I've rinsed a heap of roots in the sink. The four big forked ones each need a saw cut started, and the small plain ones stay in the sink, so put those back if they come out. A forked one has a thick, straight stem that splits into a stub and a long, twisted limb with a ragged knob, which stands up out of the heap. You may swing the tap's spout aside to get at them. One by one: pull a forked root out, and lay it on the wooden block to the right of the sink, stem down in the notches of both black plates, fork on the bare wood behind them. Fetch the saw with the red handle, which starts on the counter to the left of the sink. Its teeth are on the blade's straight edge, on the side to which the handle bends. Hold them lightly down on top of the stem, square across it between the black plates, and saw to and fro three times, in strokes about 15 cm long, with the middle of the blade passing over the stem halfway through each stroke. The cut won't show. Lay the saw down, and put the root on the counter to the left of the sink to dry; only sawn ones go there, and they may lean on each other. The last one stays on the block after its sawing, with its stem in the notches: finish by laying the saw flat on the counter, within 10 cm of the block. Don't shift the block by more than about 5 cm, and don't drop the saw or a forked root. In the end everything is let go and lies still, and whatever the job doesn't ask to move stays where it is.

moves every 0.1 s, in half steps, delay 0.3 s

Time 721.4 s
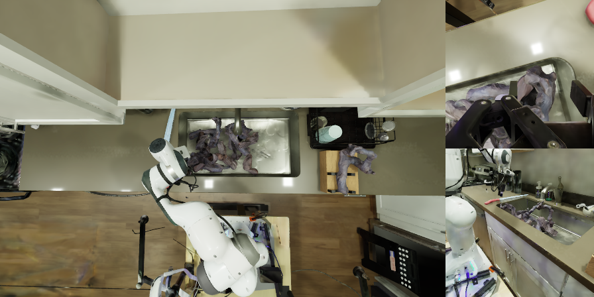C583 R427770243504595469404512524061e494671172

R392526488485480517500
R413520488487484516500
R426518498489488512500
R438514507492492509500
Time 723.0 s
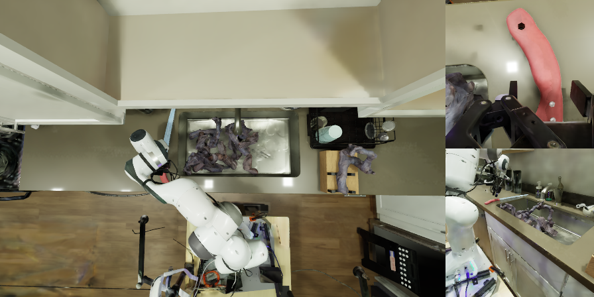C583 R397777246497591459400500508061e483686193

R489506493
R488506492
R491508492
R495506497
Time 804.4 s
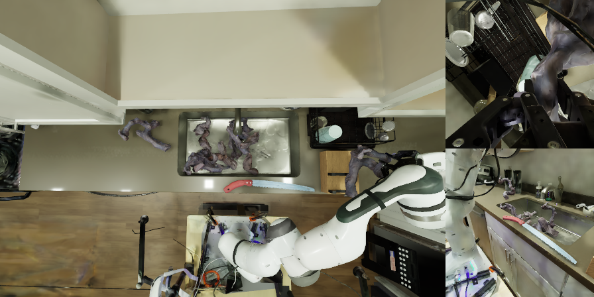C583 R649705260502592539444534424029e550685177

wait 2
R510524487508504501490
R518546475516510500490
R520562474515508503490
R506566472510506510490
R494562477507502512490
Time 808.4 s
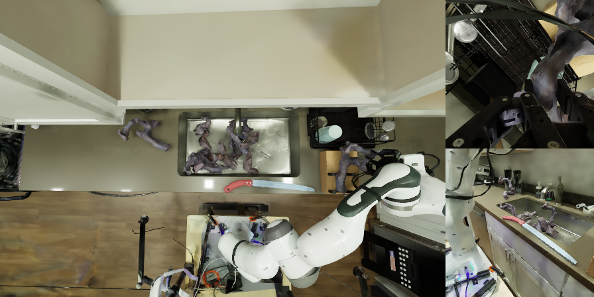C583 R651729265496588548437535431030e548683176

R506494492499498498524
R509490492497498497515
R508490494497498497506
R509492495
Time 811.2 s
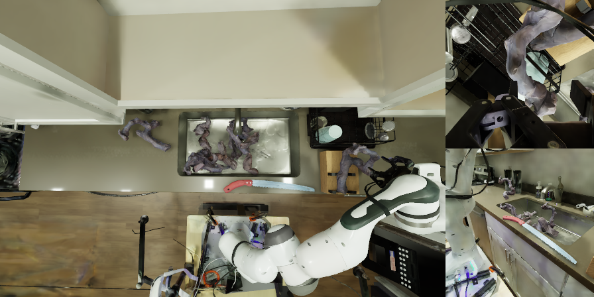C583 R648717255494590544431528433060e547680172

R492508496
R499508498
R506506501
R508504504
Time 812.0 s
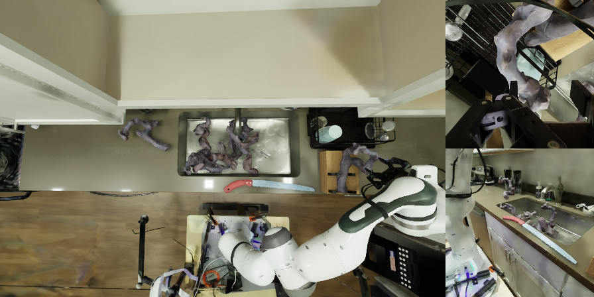C583 R645717254493589545430527434060e544678171

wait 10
R501498502e500500500
R494498502500504503500e499498498
R485498504501508507500e493494495
R472498507503512513500e490490490
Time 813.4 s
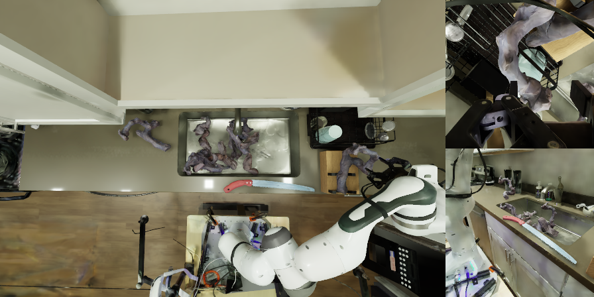C583 R645717254493589545430528434060e544678171

R458498511504518520500e483486485
R440498512506522526500e475480479
R425496512505526532500e468472470
R406494512508528538500e458466462
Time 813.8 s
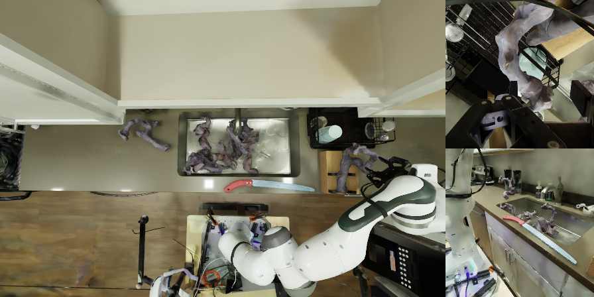C583 R645717255493589545427526437060e544678171

R391492512506530542500e449462456
R376492513505534545500e442458452
R362494515504536549500e434456448
R348494513501538551500e429456445
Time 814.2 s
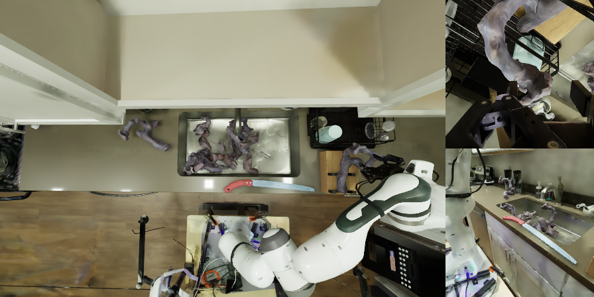C583 R638717259488588546417517446060e542677170

R340498512497540554500e423458444
R330502510493542555500e419458442
R322506506489542556500e413460442
R315512501485544554500e408464438
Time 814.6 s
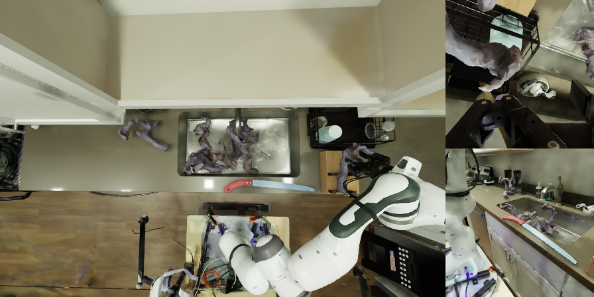C583 R622716263478585548408498462060e537673166

R308518496479544553500e403466438
R302526491475546551500e398470439
R302534486471548550500e394474440
R306546475466550546500e389478441
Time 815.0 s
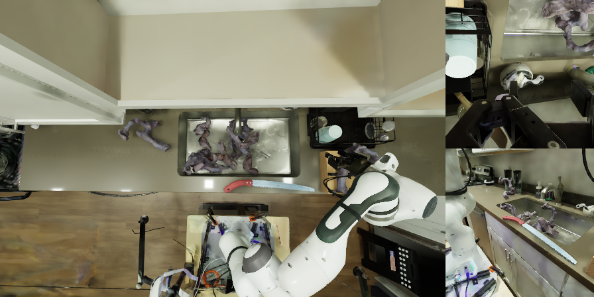C583 R601717266467581548406472482060e528669161

R312556465460550543500e386484443
R318568458455552540500e386490446
R325578450452554536500e383496448
R334588442450556531500e381500450
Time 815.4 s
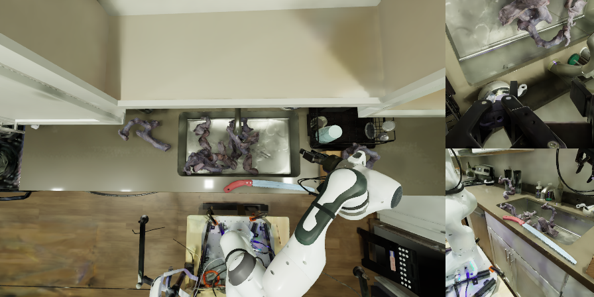C583 R574720267457579543414449508060e517666155

R346596435449558526500e380506451
R358604427447560523500e380512454
R370610420446560519500e381516458
R386614415446562513500e382522463
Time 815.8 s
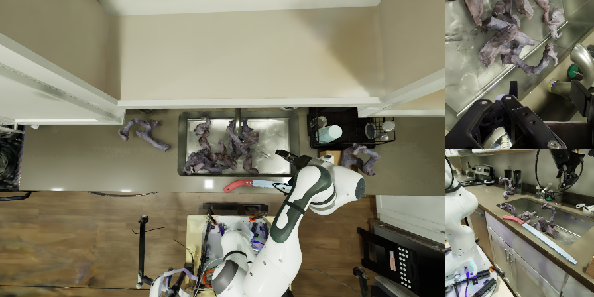C583 R550730263451581533430441540060e505665150

R401618410446562510500e384526466
R415618409448562506500e387530469
R428616406450562502500e392532472
R441612406452560501500e396536477
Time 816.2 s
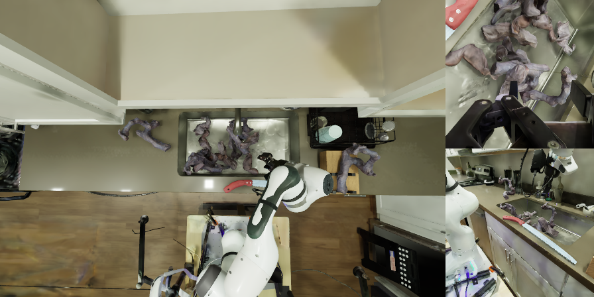C583 R531744255450584522449451571060e492666146

R452606407455558498500e403538479
R465600410458556496500e408538482
R474592415462552495500e415538484
R482584421468548493500e422536486
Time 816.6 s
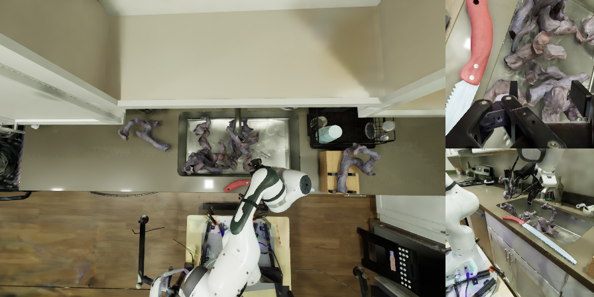C583 R520759245453587512471471591060e482669144

R487574430474542493500e429536489
R491564438477538493500e437532489
R495552447482532494500e447528492
R497540458488524495500e455524493
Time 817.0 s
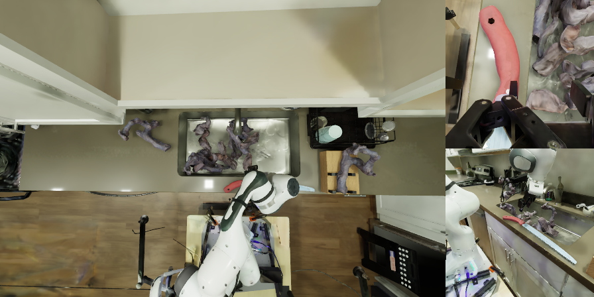C583 R515770235456590505491490599060e474672143

R500528469493518498500e465520495
R501522476496514498500
R500520482497512500500
R499518483497510500500
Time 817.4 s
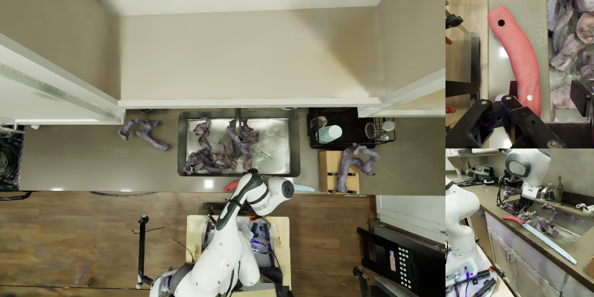C583 R514775230458591502501499600060e469674142

R499518483497510500500
R499518483497510500500
R499516483499508498500
R500510487
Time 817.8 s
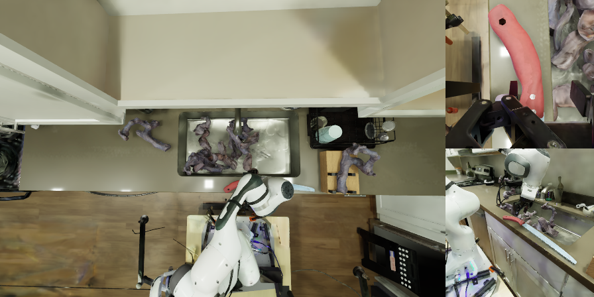C583 R514776229459591502503499600060e468674142

R499504493
hold
hold
hold
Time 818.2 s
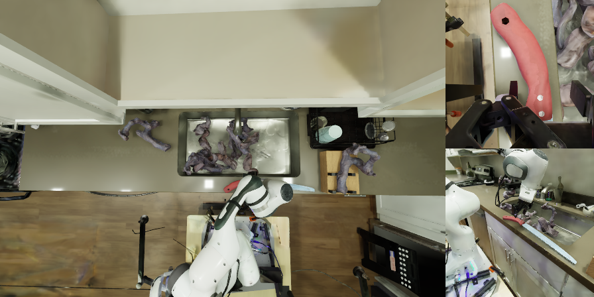C583 R514778227459591503506500600060e466676142

hold
hold
hold
hold
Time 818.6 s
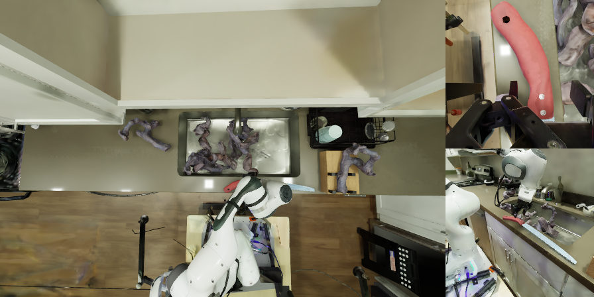C583 R514778227460592503507500600060e465677141

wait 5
R500498503
R501498504
R501496504
R500498503
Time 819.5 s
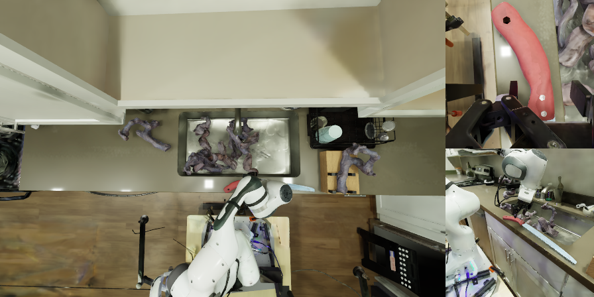C583 R514778226459591503507500600060e465676141

hold
hold
hold
R500518500
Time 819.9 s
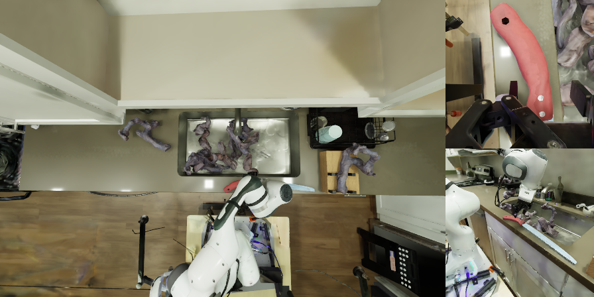C583 R514778227459591503507500600060e465676141

R501532502
R500542500
R497546497
R499542493500502503500
R501538492
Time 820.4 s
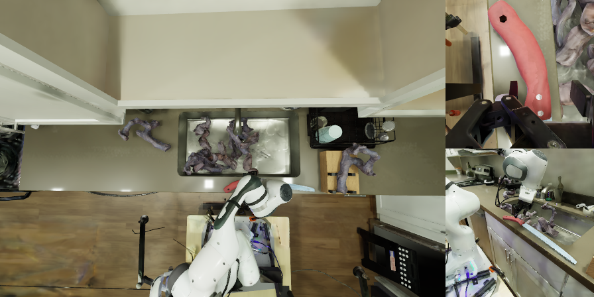C583 R514779228460592503507500600060e466675142

R501534492
R502532493
R504530492
R504530492
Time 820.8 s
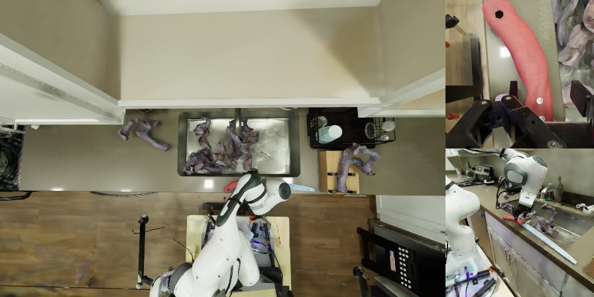C583 R514784228459591503508500600060e469674144

R505524491
R505518491
R505514491
R505510491
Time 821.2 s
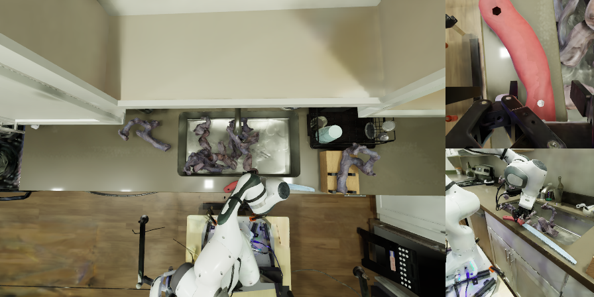C583 R514787228459591503508501600060e471673145

R505510491
R505506493
R503502495
hold
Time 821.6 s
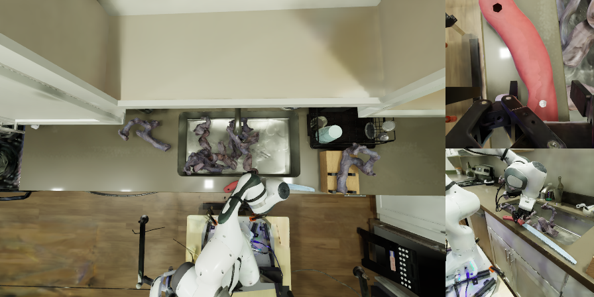C583 R514788228458591503508500600060e471673145

hold
R500498500500500497460
R500498500499500498460
R499498498499500498460
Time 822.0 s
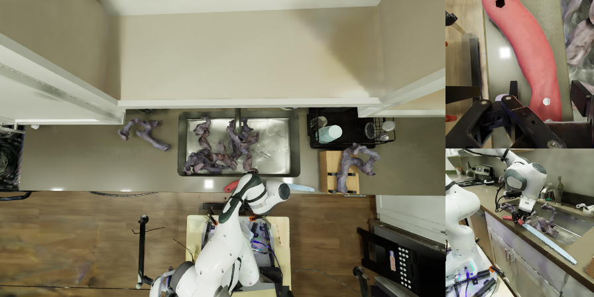C583 R514789227458591503508500600060e471673146

R499498498500500500460
R499500498498500501462
R499500498498500501471
R497500500498500501471
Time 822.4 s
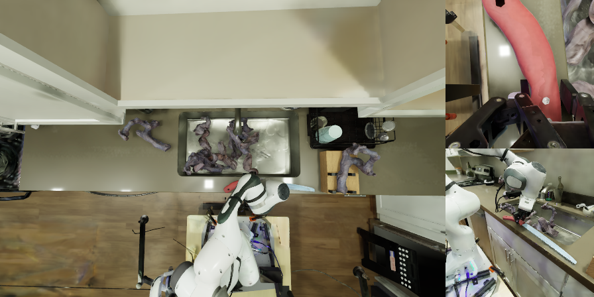C583 R515789227459591503507500600035e470674146

R497500500498500501471
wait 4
R500450500511500501490
R500402500523498499490
R503356503534498498490
R502328506542498494490
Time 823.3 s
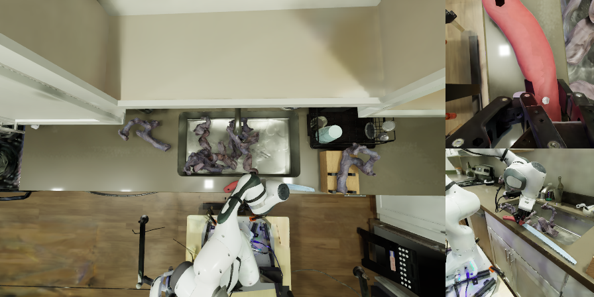C583 R515789227459591503507500600030e469674144

R501318504546496493490
R500316503548496492490
R515330503552494494490
R528342503555494494490
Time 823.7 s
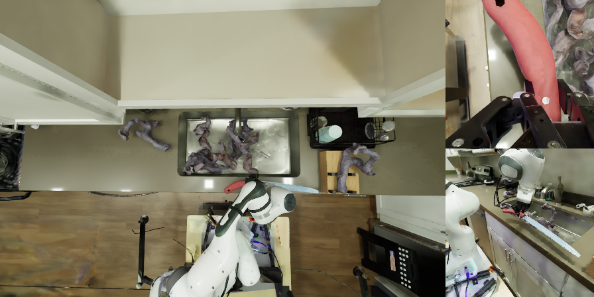C583 R516772228458589516509487599030e463678136

R551376505559494496490
R565404507560494497490
R579440508558496499490
R593468509556498498490
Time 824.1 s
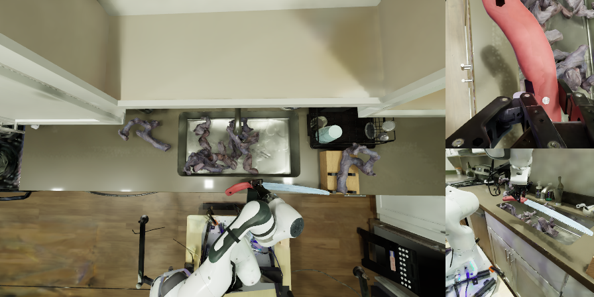C583 R519749228461585536507464593030e455686126

R601486510554498497490
R606494509553498498490
R607496511556498498490
R608496512557498500490
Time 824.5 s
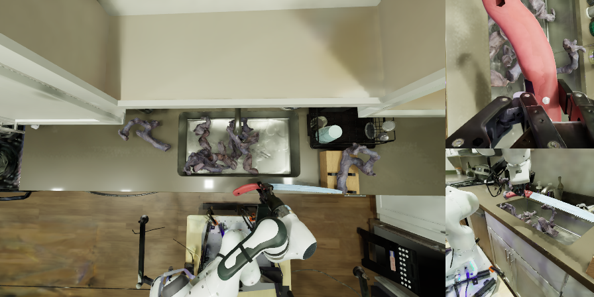C583 R529740228461573556504440580030e456686124

R601498513558498499490
R595498512560500497490e604436529
R581500511560500497490e602444527
R572500509560500497490
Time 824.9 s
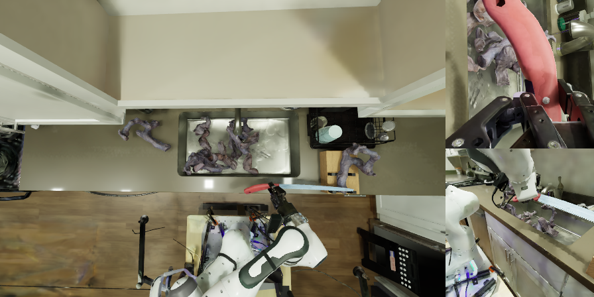C583 R543741228460556573502422562030e465679126

R556500506560500497490
R545496505561498496490
R538500505563498498490
R536502506563498498490
